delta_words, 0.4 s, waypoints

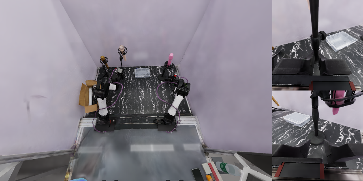R 367 909 704, -55 0 84, 84 1 55, 55. L -171 858 740, 35 4 94, 94 2 -35, 13. Camera 977, -2 87 50, 100 2 0

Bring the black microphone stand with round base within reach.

R left 1 down 2 away 4 tipnear 1 ccw 1 open 1 L left 3 down 7 away 21 tipaway 3 ccw 4 tipright 2 close 13
